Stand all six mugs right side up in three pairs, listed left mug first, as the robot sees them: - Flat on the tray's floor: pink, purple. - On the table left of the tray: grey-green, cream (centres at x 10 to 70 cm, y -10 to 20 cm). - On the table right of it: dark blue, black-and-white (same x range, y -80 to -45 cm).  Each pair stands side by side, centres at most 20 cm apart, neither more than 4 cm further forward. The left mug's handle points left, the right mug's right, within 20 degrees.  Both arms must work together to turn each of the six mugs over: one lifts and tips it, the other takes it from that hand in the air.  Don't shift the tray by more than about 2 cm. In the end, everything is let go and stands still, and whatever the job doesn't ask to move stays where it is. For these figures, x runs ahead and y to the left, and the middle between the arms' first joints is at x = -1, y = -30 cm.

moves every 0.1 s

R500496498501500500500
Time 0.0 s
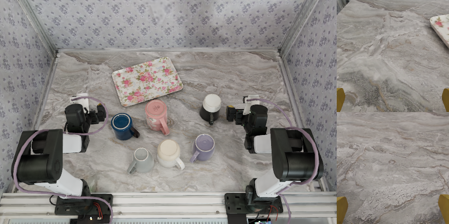C560 R577725386502547588600499499093 L416724386489546588599502512093

R500491497502500500500
R498483492504499499500
R497475487505497499500
R492473480504493496500
R489477475500489494500
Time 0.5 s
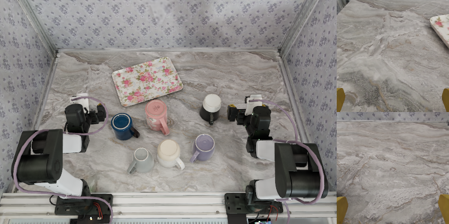C560 R577717382500541591600497501093 L416724386489546588599502512093

R483484471495484490500
R481490468492481488500
R478497466488478485500
R477501466485477484500
R476501468483476483500
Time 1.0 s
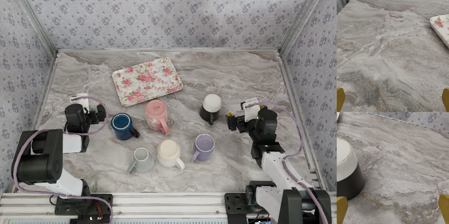C560 R571710372488547587596483523093 L416724386489546588599502512093

R477497471484475482500
R475495470484474482500
R474496468483474482500
R474496467483474482500
R476496467483475482500
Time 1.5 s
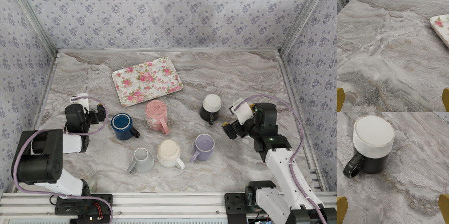C560 R563707363477565572580470553093 L416724386489546588599502512093

R477496466483475482500
R479497466482476481500
R481498466482477480500
R484499466482477479500
R486498466482478479500
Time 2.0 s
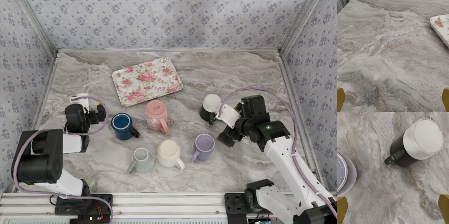C560 R552704354472582550551469580093 L416724386489546588599502512093

R487498466482478479500
R486497466482478479500
R487496466482478479500
R487497468483478479500
R488497470483479480500
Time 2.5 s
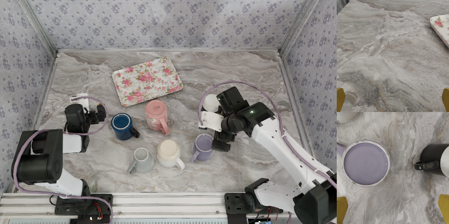C560 R542702345479594526518478596093 L416724386489546588599502512093

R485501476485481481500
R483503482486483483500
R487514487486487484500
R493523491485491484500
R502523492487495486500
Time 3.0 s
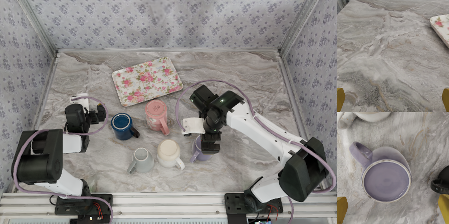C560 R533708342493600506498493600093 L416724386489546588599502512093

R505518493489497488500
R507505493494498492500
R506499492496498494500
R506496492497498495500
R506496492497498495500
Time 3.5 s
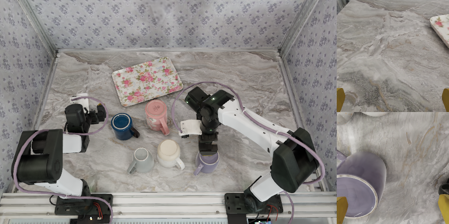C560 R533712342497600502497498600093 L416724386489546588599502512093

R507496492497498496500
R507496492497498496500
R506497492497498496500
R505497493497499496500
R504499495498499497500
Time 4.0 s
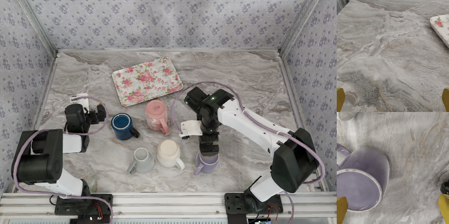C560 R534711341500600500495500600093 L416724386489546588599502512093

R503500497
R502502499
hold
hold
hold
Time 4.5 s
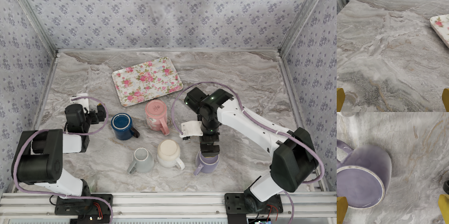C560 R534711340502600499495501600093 L416724386489546588599502512093

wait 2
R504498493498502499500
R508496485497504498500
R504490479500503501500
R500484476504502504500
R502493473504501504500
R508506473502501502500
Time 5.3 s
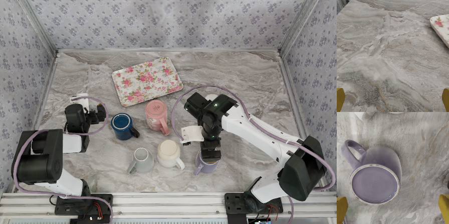C560 R534708334500600501492499600093 L416724386489546588599502512093

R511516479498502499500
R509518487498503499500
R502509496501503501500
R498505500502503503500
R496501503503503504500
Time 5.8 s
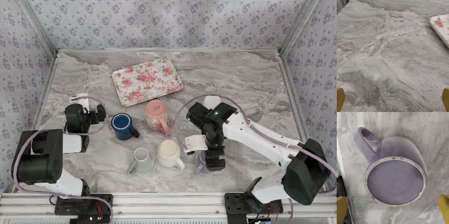C560 R538713328505600496493504600093 L416724386489546588599502512093

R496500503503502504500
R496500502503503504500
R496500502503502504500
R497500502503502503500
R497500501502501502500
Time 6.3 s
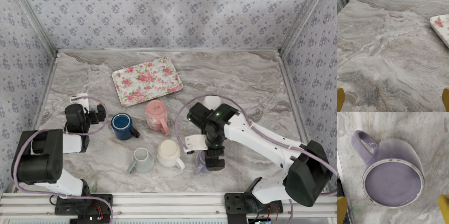C560 R538713329502600499494501600093 L416724386489546588599502512093

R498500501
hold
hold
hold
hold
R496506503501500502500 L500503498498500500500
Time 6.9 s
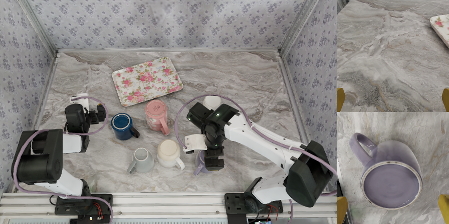C560 R537713329501600500494501600093 L416724386489546588599502512093

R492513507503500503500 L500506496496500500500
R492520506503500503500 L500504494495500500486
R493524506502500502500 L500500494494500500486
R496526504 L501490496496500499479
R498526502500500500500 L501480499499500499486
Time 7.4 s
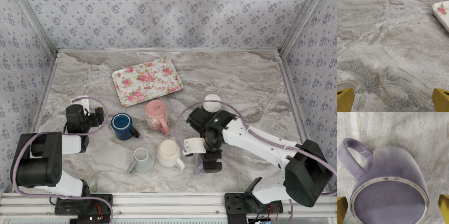C560 R536720329499600501494499600093 L416727383489553584599502512074

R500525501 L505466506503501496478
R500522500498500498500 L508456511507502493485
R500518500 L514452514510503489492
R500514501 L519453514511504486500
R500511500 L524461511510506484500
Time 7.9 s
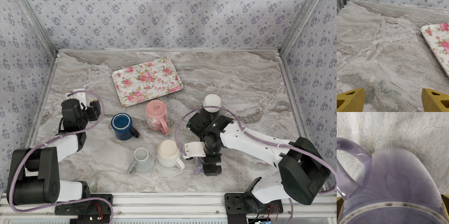C560 R537727329500600500494500600093 L418715385494548588599493511053

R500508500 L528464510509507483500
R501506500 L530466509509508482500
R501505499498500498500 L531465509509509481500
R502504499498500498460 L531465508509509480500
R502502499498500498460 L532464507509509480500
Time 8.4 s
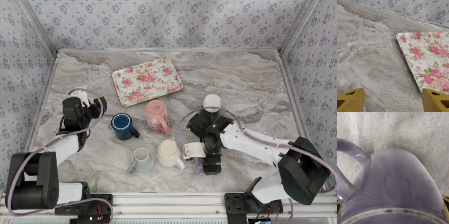C560 R537728329500600501494499600084 L426711386508545589597475504053

R505501496497500497460 L533463507510510480500
R507499494495500495460 L534461506510511480500
R508492489493500495460 L533460505510511479500
R510485485491500495490 L534459504510511479500
R499471489491501502490 L534458502510511479500
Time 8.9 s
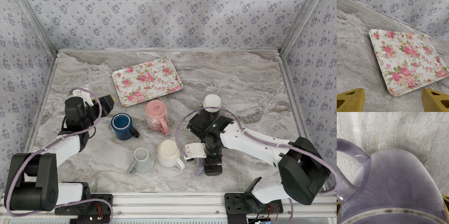C560 R539727327502600498494502600084 L438707385528539588587451494053

R484457495492503510490 L534458500510512480500
R473450505493507520490 L533459498509512480500
R470449509492511526490 L532461496508513480500
R473454510489514528490 L532463493506513480500
R472457509488515530490 L532464491505514481500
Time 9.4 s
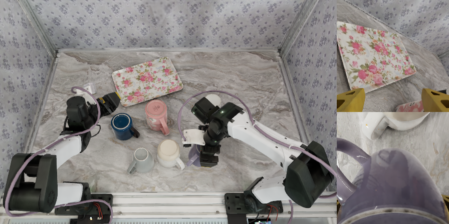C560 R530713331479598494505507600084 L448701384546530584572433484053

R469457510488515532490 L532465488505514481500
R467455513489515534490 L532466487504515482500
R464452518490515536490 L531467485503515482500
R462449523492516538490 L530470482502515482500
R461445527494516539490 L529470481501515483500
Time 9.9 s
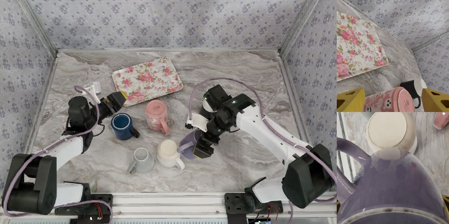C560 R523704336448585488522527594084 L458696380562521575554419478053

R460442530496516540490 L528472479501516483500
R461439531497516541490 L527472478500516484500
R462437532498516542490 L527473476499517485500
R467441528498514540490 L526474475498517485500
R471443526497513539490 L525474474498517486500
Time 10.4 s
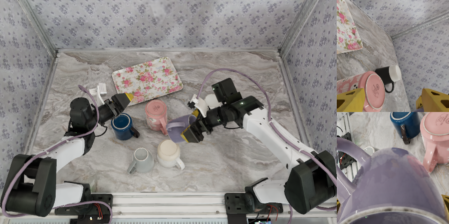C560 R513693345420560500533544584084 L467691373577513563534409477053

R474444523499511537490 L524476472498517486500
R476443521501510535490 L523476471497518487500
R478441519503508534490 L522477470497518488500
R480439518505508533490 L520477470497518489500
R482438517506507532490 L518479471497517490500
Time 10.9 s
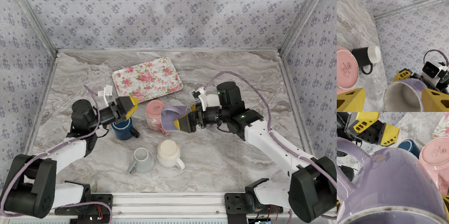C560 R507686351407536513534562570084 L474687365588506547517403481053

R482437514508507531490 L516481472497516492500
R482441511508506529490 L514483475498514493500
R484446510509507527490 L512485477499512494500
R487453509508506523490 L509486481500510495500
R488460509508506520490 L507487483501508496500
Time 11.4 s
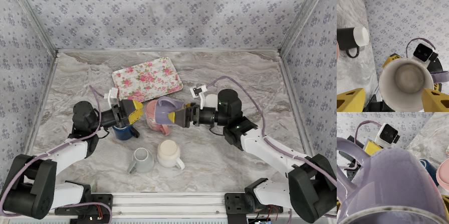C560 R502680352403515520525574563084 L478685359594502535508401486053

R490466508508504516490 L505488486502506497500
R491472507509503513490 L505489488503505498500
R495473508510502510490 L504490490504504498500
R497473507511502509490 L503490492504503499500
R498472507512501508490 L502491493504503499500
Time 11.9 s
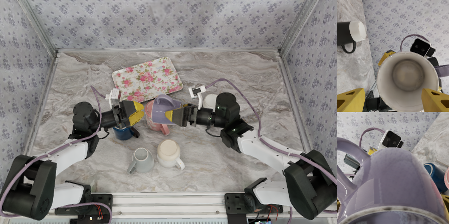C560 R500679352403510521521577559084 L479684357595502532506401487053

R498473507512501508490 L502491494504503499500
R498474506512501507490 L502491494504503499500
R498474506512501507490 L502492495503502499500
R498475505512501507490 L501493496503501499500
R499476505511501506490 L501496498
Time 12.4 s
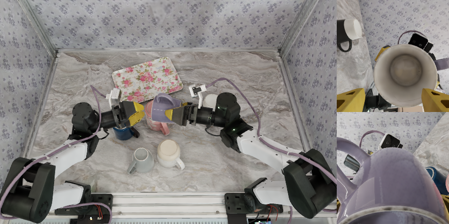C560 R499678353403508522520576561084 L480682356595500530505401484053

R499479504510501505490
R499482503508500504490
R499485502506500503490
R499489502505500502490 L499502501
R500493501503500501490
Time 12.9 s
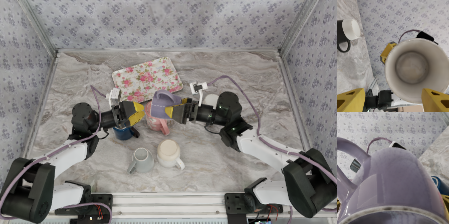C560 R499673354403502523517572567084 L480681355596499530504402483053

R500498501
hold
hold
hold
hold
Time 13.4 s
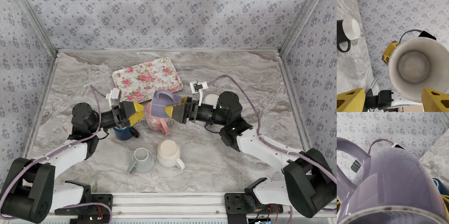C560 R499672354403501523517571568084 L480682355596499530504402483053

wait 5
L505499509501497500500
L509498518502494500500
L518498520502495500500
L525494520503496500500
L528487517505498500500
L528486515506499500500
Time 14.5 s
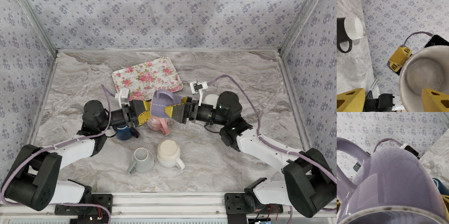C560 R499672354403501523517571568084 L488684358596502529506401487053

L523487513506499500500
L519491511505499500500
L513492508505498500500
L511491507505499500500
L508490507505499499500
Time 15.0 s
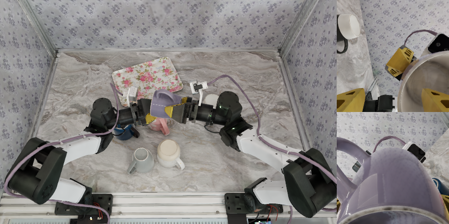C560 R499672354403501523517571568084 L493685359596502527506401487053

L506490507505499499500
L504490507505498499500
L504488507505498499500
L504488507505498499500
L504489506505499499500
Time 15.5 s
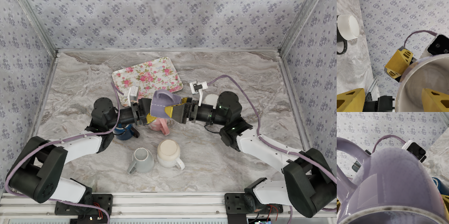C560 R499673354403502523517572568084 L494684359596502527506401486053

L503491505505499500500
L501495504503499500500
L501498502502499500460
L500500501500500500460
L500500500500500500466
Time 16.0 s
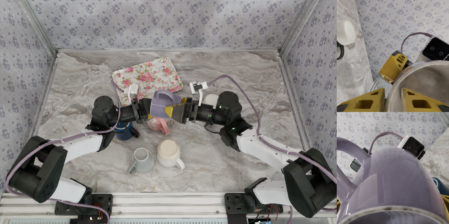C560 R499673354403502523517571568084 L495682361596500529505402483011

L500500500500500500486
L500499499501500500492
L500499500501500500492
L500499500501500500492
R500500500499500500514
R500500500499500500510
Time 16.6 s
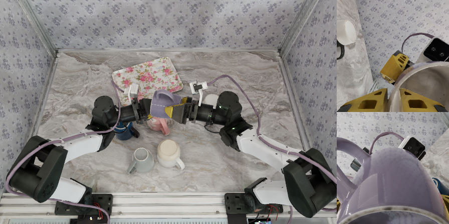C560 R499672354403502523517571568084 L495682361596501529505401484009

R500500500499500500509
R501504499 L500498499
R501504499 L500498499
R501504499
R505507492498497499500 L500498499
R508510485497493498500
R523521487497497493500 L495504501498500501492
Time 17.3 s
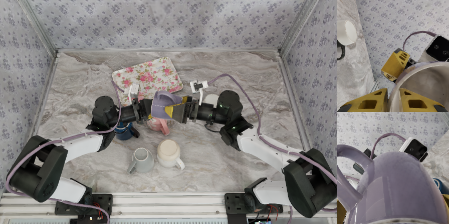C560 R500671354402501521516571568092 L495683360596501528506402482009

R538532491498502489500 L489510504497498503492
R532539497501505482500 L484515521497493508492
R517545501503505476500 L481519537497488512492
R492549496505498470500 L485519554499484517492
R476545493507493467500 L491518565501481520492
